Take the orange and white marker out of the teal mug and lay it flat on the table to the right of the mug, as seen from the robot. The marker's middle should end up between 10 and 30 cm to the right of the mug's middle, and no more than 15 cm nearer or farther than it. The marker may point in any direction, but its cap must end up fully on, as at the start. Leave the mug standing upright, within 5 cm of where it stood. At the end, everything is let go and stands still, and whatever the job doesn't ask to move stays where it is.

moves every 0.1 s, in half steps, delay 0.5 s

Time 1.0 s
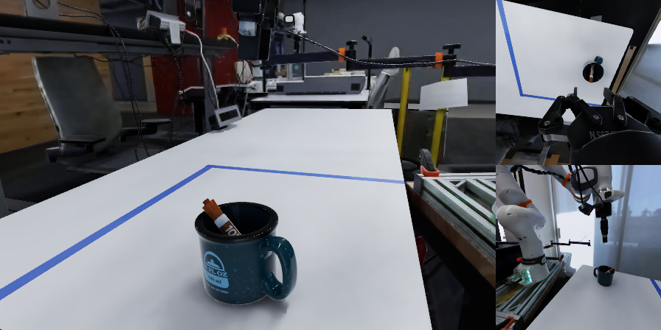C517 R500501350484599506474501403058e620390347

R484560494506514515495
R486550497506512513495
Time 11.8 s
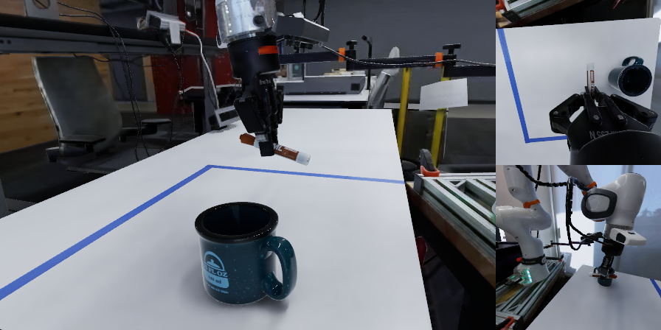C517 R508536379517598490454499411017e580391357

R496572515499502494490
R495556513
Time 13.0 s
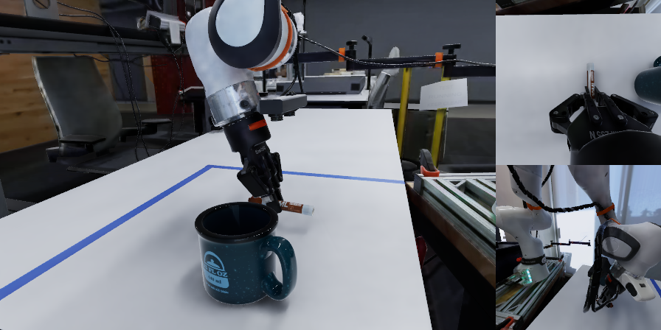C517 R510562383533592481456498410017e558406376

R492512506505504502490
R492508506506504504490
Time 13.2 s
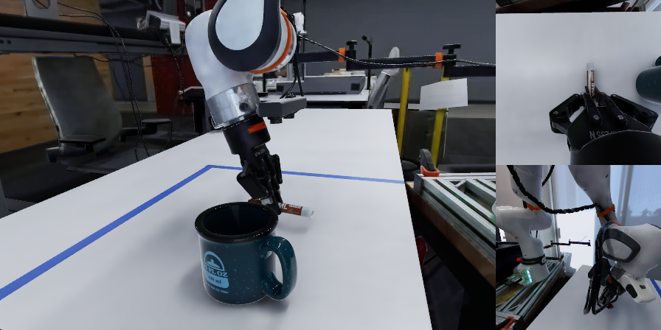C517 R510563384533592481456498410017e557406377

R492506506508504503490e494500492
R493504505508502503490e496498491
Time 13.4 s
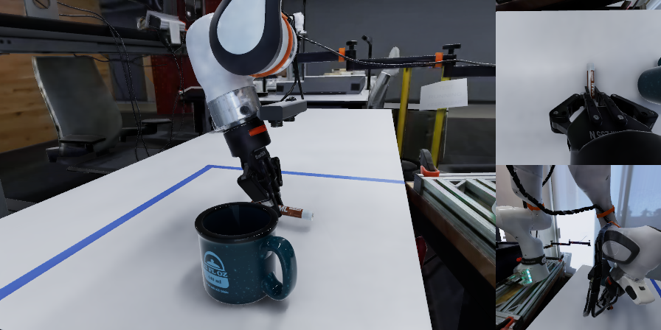C517 R511564384533592481456498410017e557407378

R493504503506502504490
R496502500505502502490
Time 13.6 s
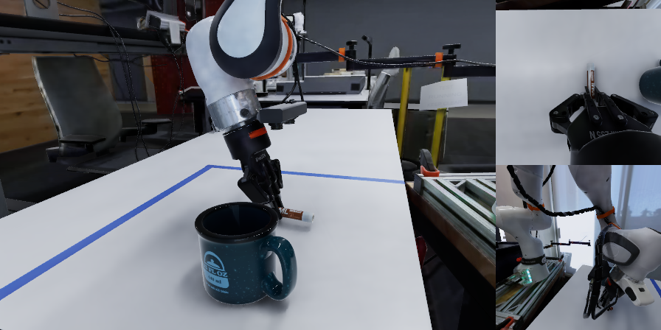C517 R510565384534592481456498410017e556408378

hold
R503502503
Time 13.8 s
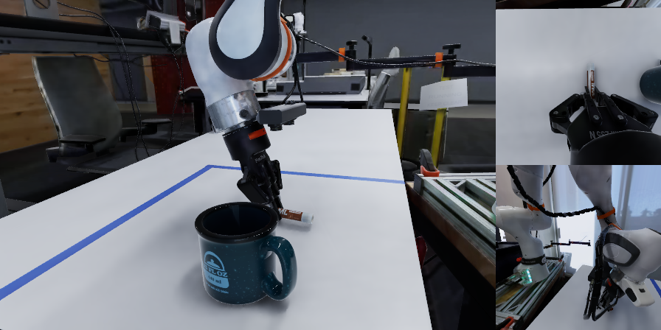C517 R510565384533592481456498410017e556408378

R505502502
R504502500
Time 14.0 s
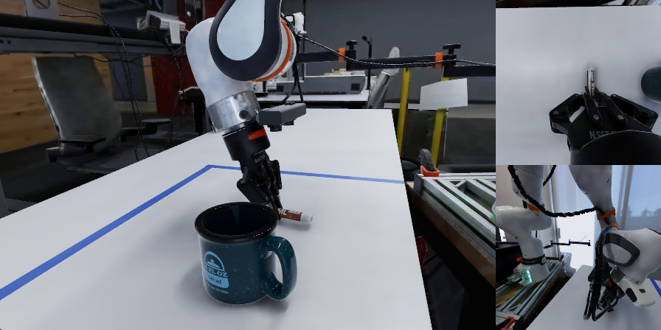C517 R510566384533593482455499411017e555408377

R504500500
hold
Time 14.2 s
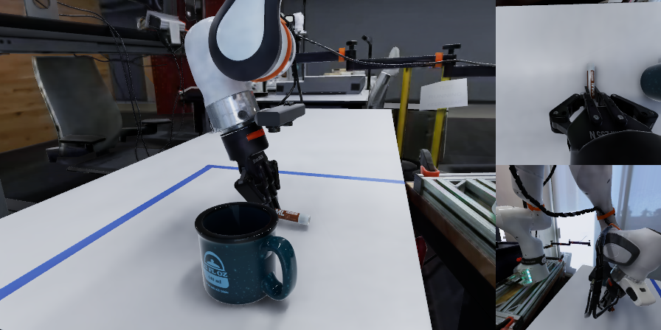C517 R509566384532593483455500411017e555408377

hold
hold
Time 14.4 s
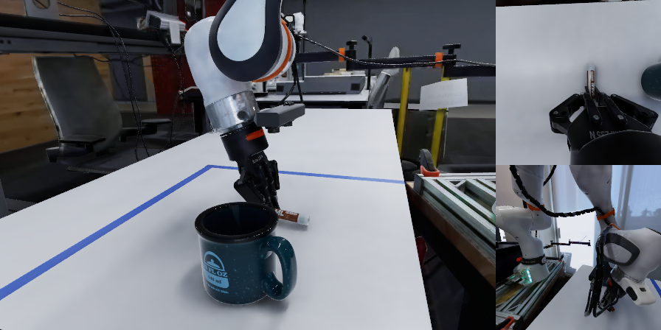C517 R509566384532593484455500411017e555408377

R500498500500500500521
R500498500500500500521
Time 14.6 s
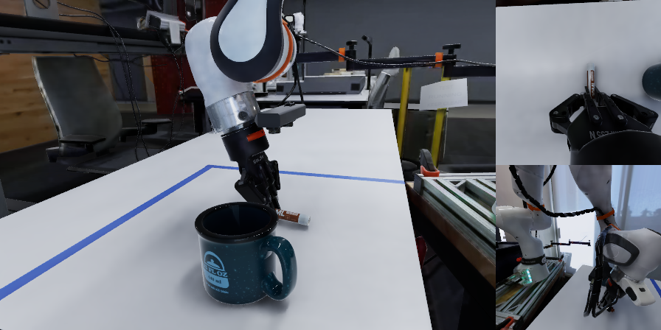C517 R509566384532593484455500411017e555408377

R500496500500500500521
R500496500500500500512
R498474501500500500506
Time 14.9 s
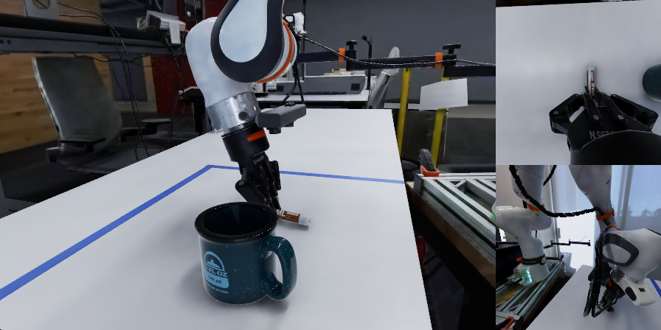C517 R509566384532593484455500411017e555408377

R496450502
R491412504500500500525
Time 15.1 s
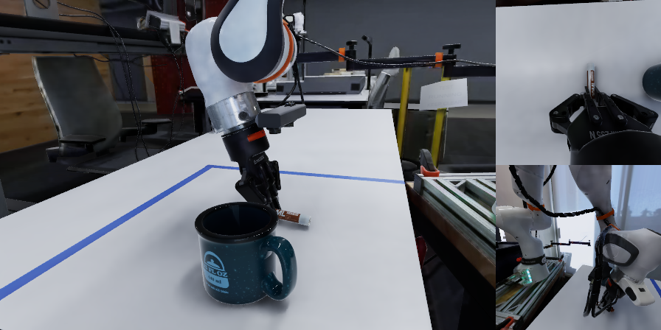C517 R509566384532593484455500411030e555408377

R490378502497500499523
R490360498497500499540
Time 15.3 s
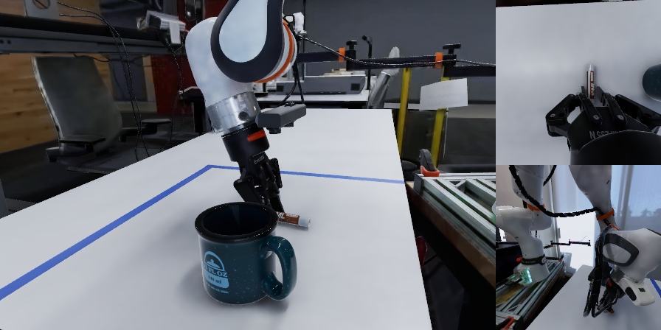C517 R509566384532593484455500411038e555408377

R488354492496500500536
R492392491494500501527
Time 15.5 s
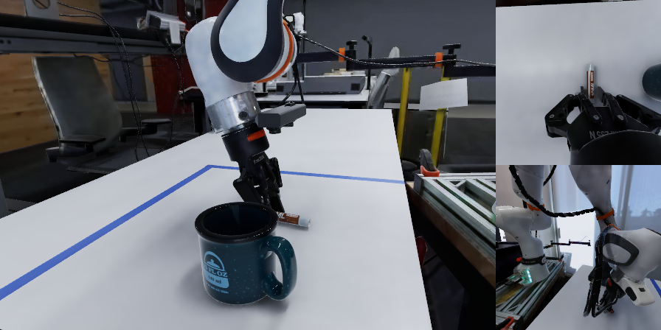C517 R509564385532594485455501411041e556406376

R497432488492500501518
R502468488491498500510
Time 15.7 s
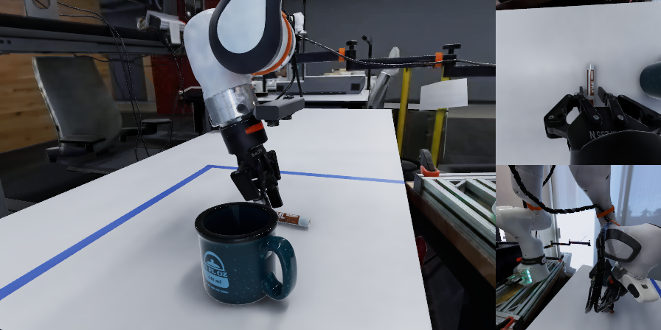C517 R508560386532594486455502411051e559404374

R505490487489498500500
R504496485488498498500
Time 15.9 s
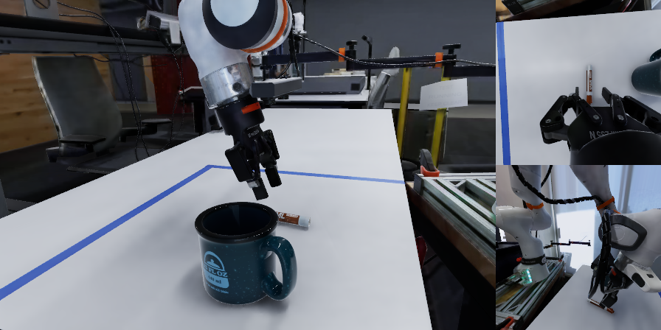C517 R507550387532594487454503411069e564400371

R503494486489500500500
R502494488491500500500
